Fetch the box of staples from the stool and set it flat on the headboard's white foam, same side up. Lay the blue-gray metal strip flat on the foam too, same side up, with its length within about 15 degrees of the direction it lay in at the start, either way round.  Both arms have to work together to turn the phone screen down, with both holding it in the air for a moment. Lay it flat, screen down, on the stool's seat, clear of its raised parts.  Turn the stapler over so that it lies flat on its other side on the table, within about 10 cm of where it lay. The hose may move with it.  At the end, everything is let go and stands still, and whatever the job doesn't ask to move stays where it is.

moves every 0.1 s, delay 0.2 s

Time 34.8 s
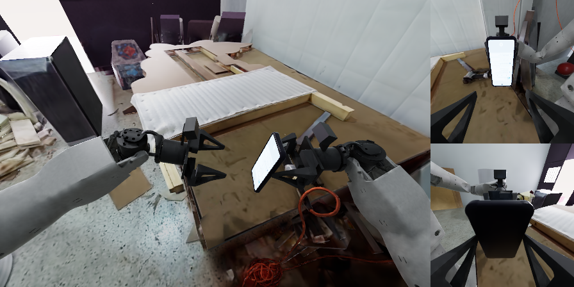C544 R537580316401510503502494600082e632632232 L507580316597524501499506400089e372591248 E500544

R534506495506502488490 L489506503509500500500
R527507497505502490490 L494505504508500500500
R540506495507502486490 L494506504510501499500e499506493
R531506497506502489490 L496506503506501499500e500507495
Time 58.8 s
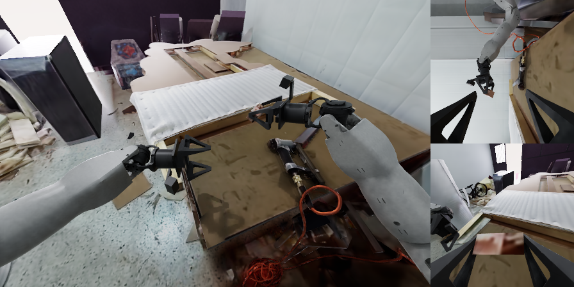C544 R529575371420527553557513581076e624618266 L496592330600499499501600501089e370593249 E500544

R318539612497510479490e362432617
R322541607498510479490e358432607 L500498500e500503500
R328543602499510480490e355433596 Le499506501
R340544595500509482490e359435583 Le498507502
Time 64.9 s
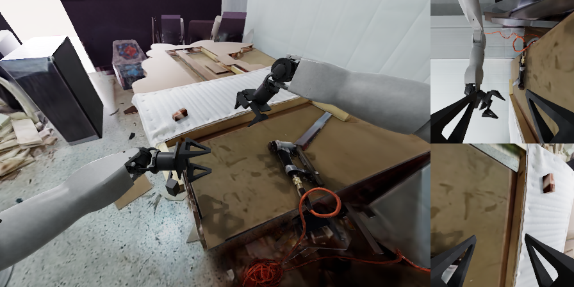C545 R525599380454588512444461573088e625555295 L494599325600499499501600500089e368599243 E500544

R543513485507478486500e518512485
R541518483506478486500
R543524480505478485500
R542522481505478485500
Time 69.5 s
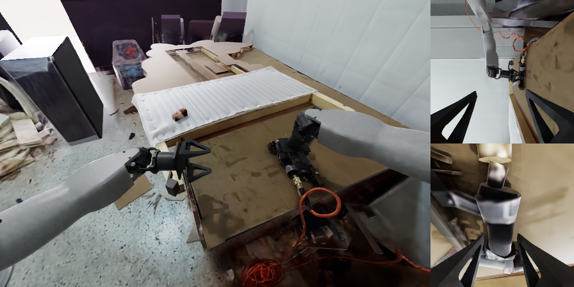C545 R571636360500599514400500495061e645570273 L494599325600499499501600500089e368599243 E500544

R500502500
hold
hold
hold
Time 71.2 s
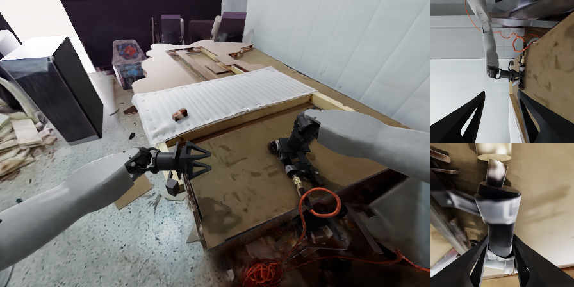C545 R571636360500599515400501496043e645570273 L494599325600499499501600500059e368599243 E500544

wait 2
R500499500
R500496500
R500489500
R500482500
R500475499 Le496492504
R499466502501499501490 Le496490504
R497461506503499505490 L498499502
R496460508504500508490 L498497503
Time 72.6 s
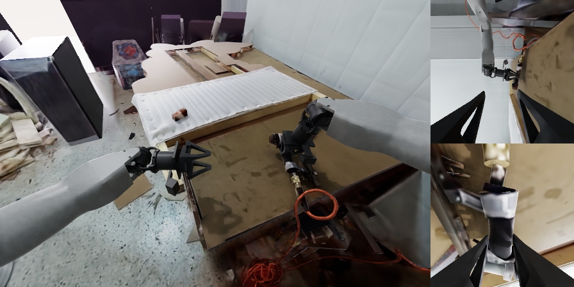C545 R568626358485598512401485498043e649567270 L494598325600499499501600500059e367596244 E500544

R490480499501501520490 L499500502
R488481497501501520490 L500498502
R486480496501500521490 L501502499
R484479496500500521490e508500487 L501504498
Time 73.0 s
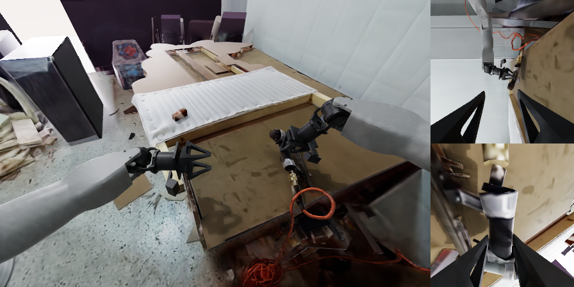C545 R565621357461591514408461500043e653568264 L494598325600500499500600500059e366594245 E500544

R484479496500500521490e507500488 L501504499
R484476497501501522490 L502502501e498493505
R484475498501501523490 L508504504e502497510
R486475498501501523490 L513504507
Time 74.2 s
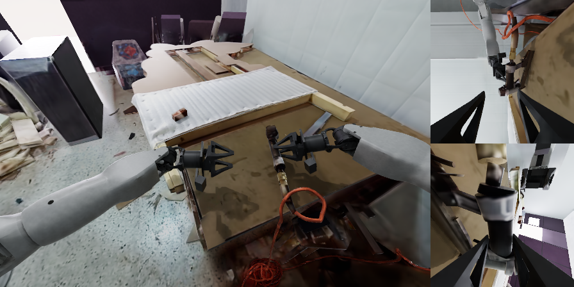C545 R552614351411542515458409504043e658576251 L512605332600499499501600500059e378603259 E500544

R488483502501501517490 L526505508
R488486502501501517490e497506504 L526508507
R487488502500501517490e496506505 L524510510
R490488502501500511490 L517507504
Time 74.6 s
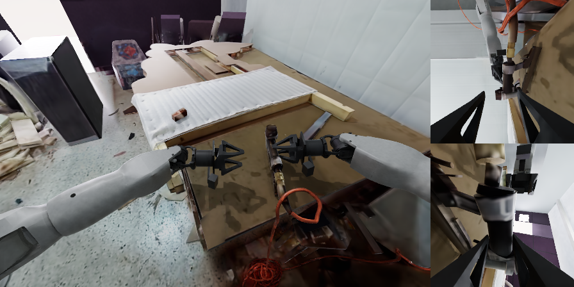C545 R549613350405524517476403504043e658579250 L521607336600499499501600501059e384605265 E500544

R491491502501500509490 L513506503501501500500
R492493501501500509490 L511506505e507498511
R493495501500501508490 L512506505e507497511
R492496501500500506490 L512504503
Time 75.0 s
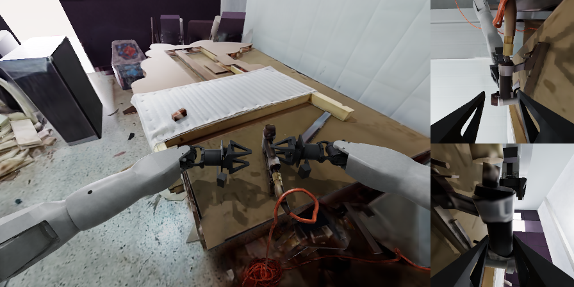C545 R547612350402512518488401504043e657581251 L527610338600500499500600501059e390608269 E500544

R493497501500500506490 L509500504
R493498500500500505490 L507502502
R493499500500500504490e498500506 L506504503
R493500500501500503490e498499506 L507504503
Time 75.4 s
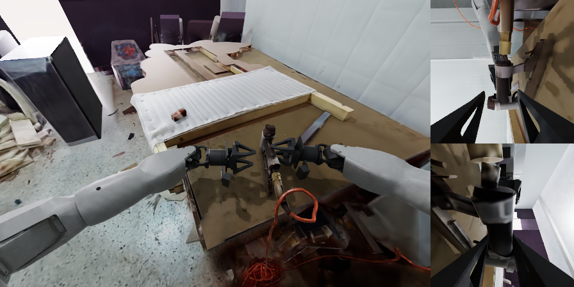C545 R546613350402505518495400504043e656582251 L531611339600500498500600501059e392607272 E500544

R493501501 L508504503e504497508
R494501501 L506503501e501495507
R495501501 L503501500
R496500501 L500499502
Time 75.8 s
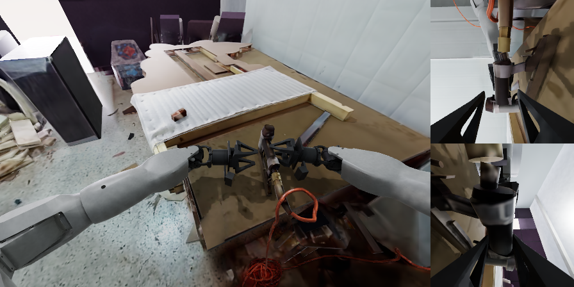C545 R545613350402502519499400503043e656582252 L533613340600500498500600501059e394607273 E500544

R496500501
R497500501
R497500501
R497501501
R497501501
R498501500
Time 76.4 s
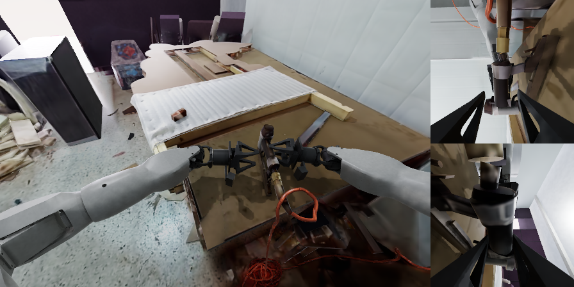C545 R545613350402501518499400503043e656582252 L534613340600500498500600502059e394606274 E500544

hold
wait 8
L507501501500498500500
L513501503500497500500
L520502502499497499500
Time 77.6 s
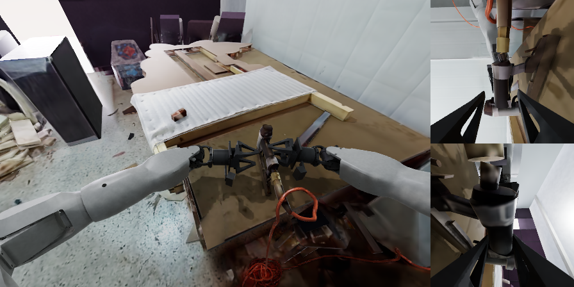C545 R544613350402502519499400503043e655582253 L534613341600500499500600502059e395606275 E500544

L522502501
L520501500499499500500
L515502501
L511503500500499500500
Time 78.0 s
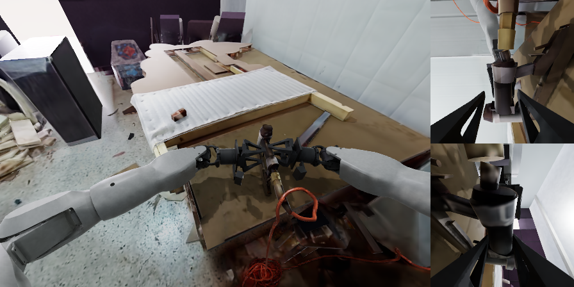C545 R544613350402502519499400503043e655582253 L541612342600499502501600502059e398608276 E500544

L507503500
L506504500
L507504500
L508504500
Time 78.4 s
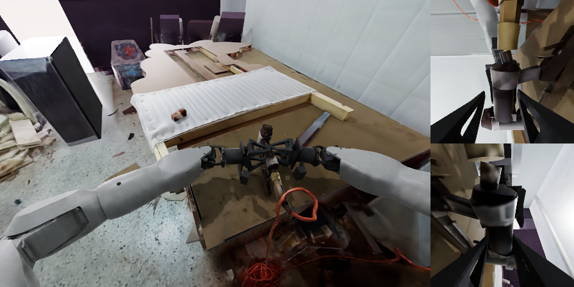C545 R544613350402502519499400503043e655582253 L544611343600499504501600502059e401609278 E500544

L509504499
L508503499
L504503499
L501503500
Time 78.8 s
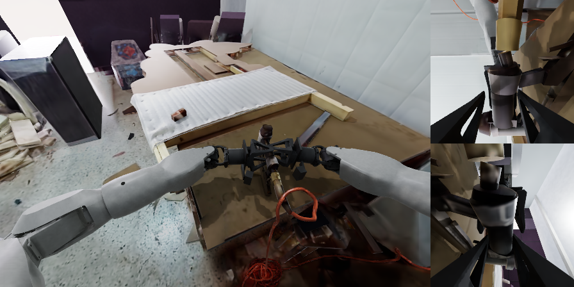C545 R544613350402502519499400503043e655582253 L548612343600499504501600501059e403610279 E500544

L500503500
L500503500
L500503500
L500503500
L500503500
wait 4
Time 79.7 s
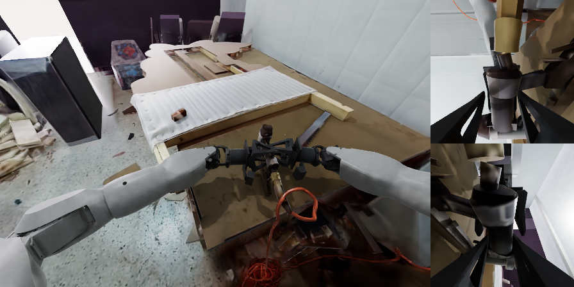C545 R544613350402502519499400503043e655582253 L548612343600499504501600501059e404610279 E500544

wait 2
L500501500500500500460
L500501500500500500460
L500501500500500500460
L500500500500500499461
L500500500500500499461
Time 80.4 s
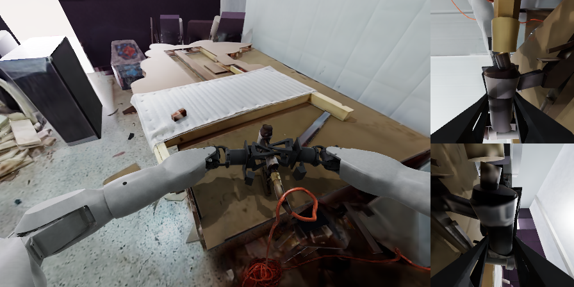C545 R544613350402502519499400503043e655582253 L548613343600500504500600501040e404610279 E500544

L500500500500500499461
hold
hold
hold
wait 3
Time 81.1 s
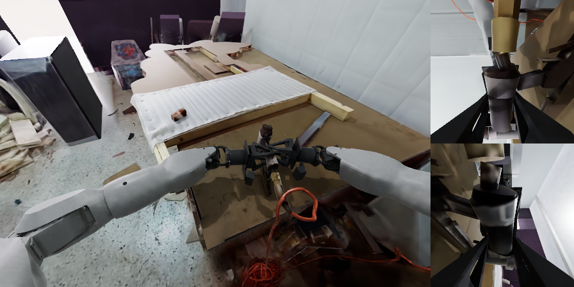C545 R544613350402502519499400503043e655582253 L548613343600500504500600501041e404610279 E500544

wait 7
R500502500500500501520
R500502500500500501520
R500501501499500501518
R500505501 L500502501
R501502501 L500503501
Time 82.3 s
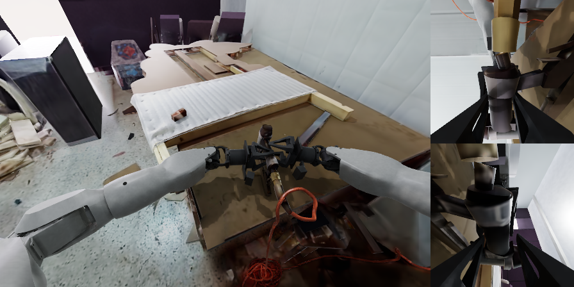C545 R544611350402500519501400502060e655582253 L548613343600499503501600501041e404610279 E500544

R501502500 L500503500
R500502500
R500502500
hold
R500502499
R501502499
R508501498
R515501497
R528502495
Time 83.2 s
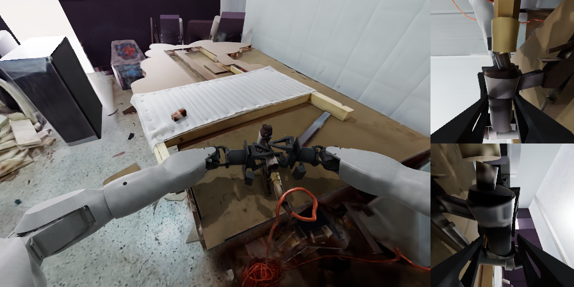C545 R544612350402500518500400503061e656582252 L548613343600499503501600501041e404610279 E500544

R538503494 L500501500500499501490
R533504496
R533503495 L501503501499500503490
R534500492501501499500 L503503501499500504490
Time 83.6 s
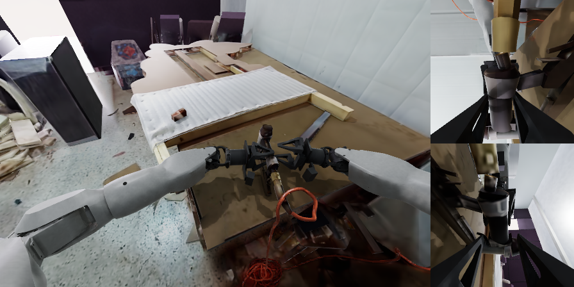C545 R553612348402500518501400504061e658580248 L548613343600500504500600502041e404610279 E500544

R538500490 L504502500499500505490
R527501494 L502501500
R525498492500504499500 L504502501499500506490
R527495488500505500500e511484477 L508503501499500509490
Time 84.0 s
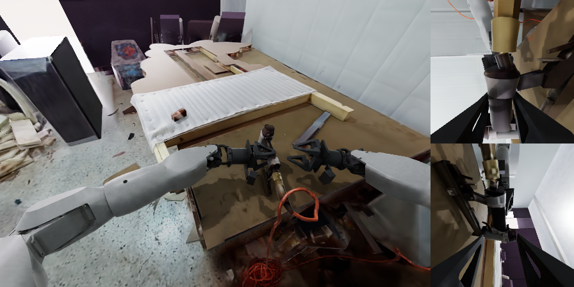C545 R566611346402500519500400503061e662576241 L549613343600504504495600501041e405609281 E500544

R533493485501506500500 L510503501499500511490
R539489488502509499500 L510504501499500511490
R537482489503511499500 L510504501499500512490
R534484484502511499500 L510505501499500513490
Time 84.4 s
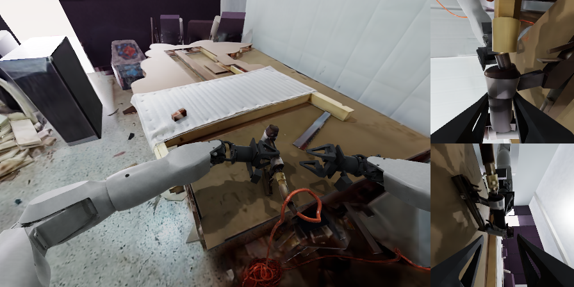C545 R578609340403501526500400504061e666570231 L553613343598518504482598501041e407605285 E500544

R522491489502508499500 L507504501499499508490
R523492490501508500500 L507504501499499508490
R525489488501509500500 L508504501499500510490
R529487483502510499500 L510507501499500513490
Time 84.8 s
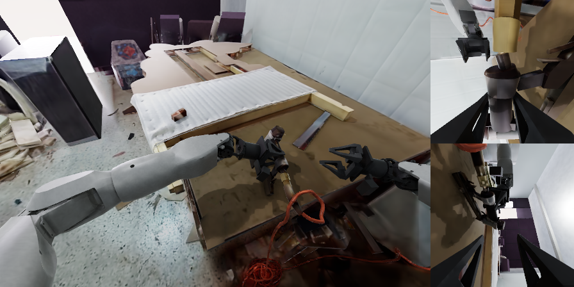C545 R587604335406501535500400502061e669563219 L557615343595531504469595500041e410601289 E500544

R525492489502508499500 L506504501499500508490
R525492489501509499500 L507505501499500509490
R525491487501510500500 L510508501499500513490
R521492487501508500500 L510508501499500513490
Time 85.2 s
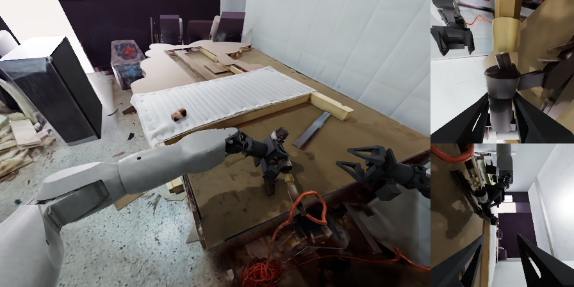C545 R596598330411500545500400500061e671557208 L560617343590544504456590500041e414598293 E500544

R521495491501507499500 L510509501499500513490
R517496494501506499500 L511510502499500515490e524491514
R509498497501504500500 L513514501499500520490e532489517
R504500499 L514515501500500520490
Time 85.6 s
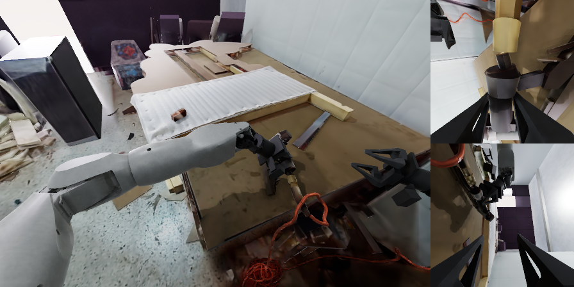C545 R603595326415500552500400500061e670553200 L564620343580560503440580498041e421593298 E500544

R503502501 L514515499500501519490
R502502501 L513515499499501519490
R501502501 L511515499499501520490
R501502501 L510515499499501519490
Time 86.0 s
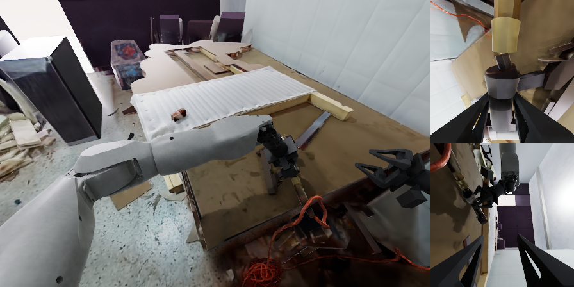C545 R605594325416499554500400499061e670552198 L569626344557582503418557496040e435587305 E500544

R501502500 L507508499500501511490
L505506499500501509490
L503508500499500510490
L504507499500500512490
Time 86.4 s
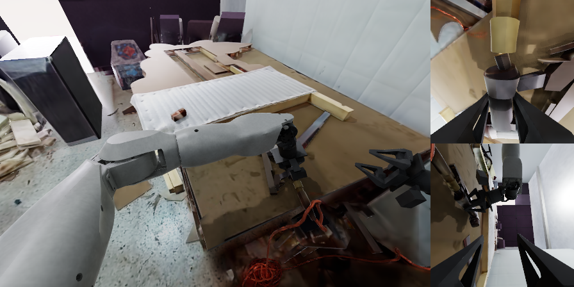C545 R605594325416499554500400499061e670552198 L571632344540592502408540496040e447583309 E500544

L508501499501501506490
L507499501500501504490
Re500497503 L505501501500500506490
Re500496503 L505503500500501508490
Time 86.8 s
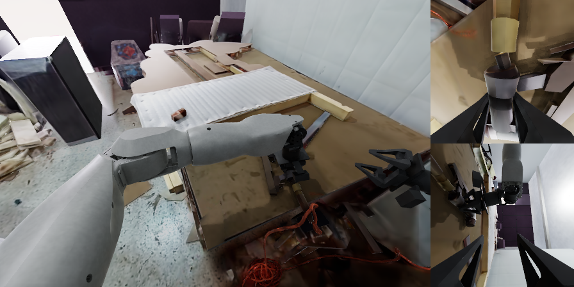C545 R605594325416499555500400499061e670552198 L571636344527596502404527496040e453581310 E500544

R500504499 L505501500500501505490
R500504499 L505501501500500503490e511504499
L503503500500500504490e511505499
R500498502 L502502500500501503490
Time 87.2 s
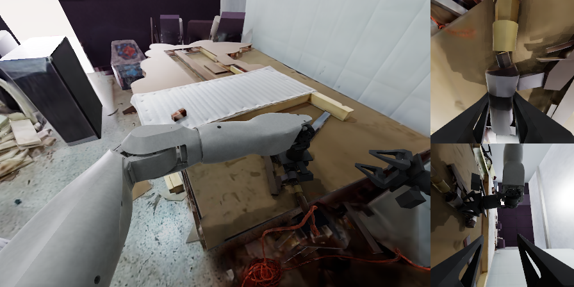C545 R605596325416499555501400500061e670551198 L572636344518598501402518496040e459579310 E500544

R500499501 L502502499
L501501499
R500502500
hold
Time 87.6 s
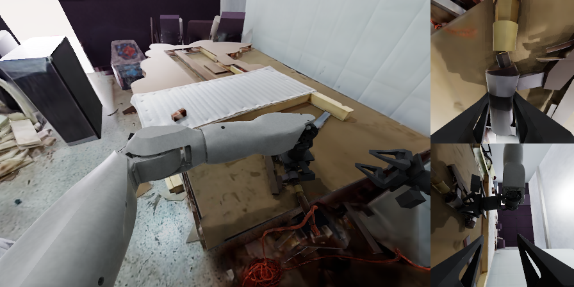C545 R605595325416499555500400499061e670550198 L572636344515599501401515496040e461580310 E500544

hold
hold
hold
hold
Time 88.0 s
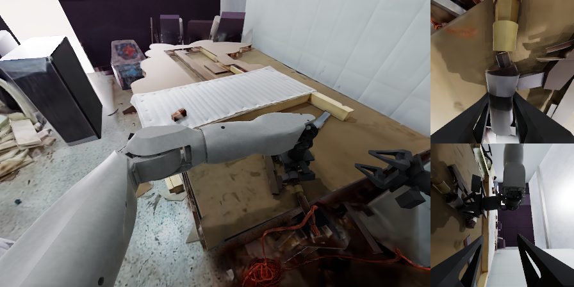C545 R605595325416499555500400499061e670550198 L572636344515599501401515496040e461580310 E500544

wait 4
L500501501500500500524
L500502500500500500524
L500502500500500500521
L499502500
L499501501
R500502500 L499502500
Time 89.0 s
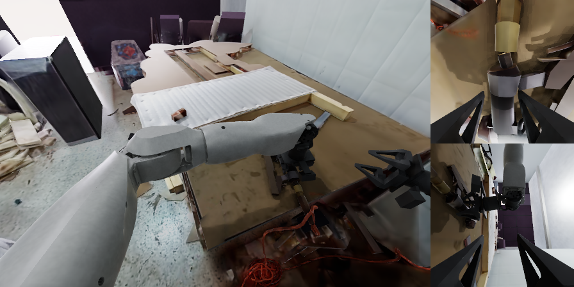C545 R605595325416499555500400499061e670550198 L573636344516599501401516497061e461580310 E500544

hold
L499501500
hold
L499497501
L499492501
L500483501
L501476500
L499471502499497498500
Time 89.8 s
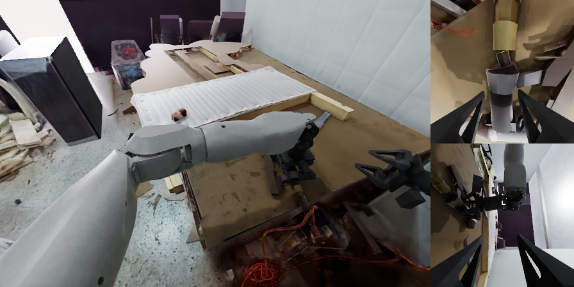C545 R605595325416499555500400499061e670550198 L572635344515599501401515497061e461579310 E500544

L496471505498495496500
L490475511496490492500
L484480515494486489500
L478486520492481486500
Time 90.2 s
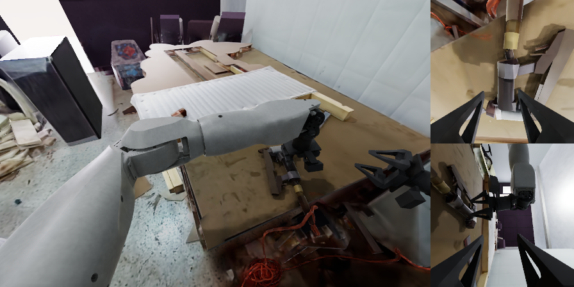C545 R605595325416499555500400499061e670550198 L573623344519598499402519492061e459576311 E500544

L475491523490478484500
L473495523489477483500
L473495522489477483500
L474494520490477483500
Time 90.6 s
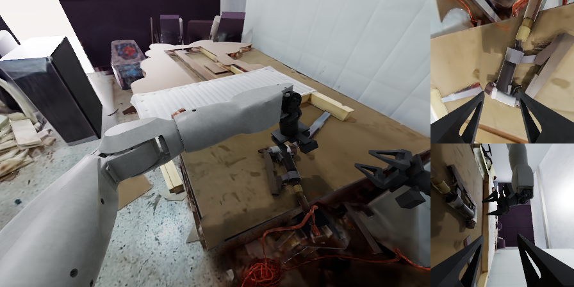C545 R605595325416499555500400499061e670550198 L567613352540591497414537465061e447579310 E500544

L474494521490477484500
L473495522491476485500
L473497523491474487500
L473497522491474488500
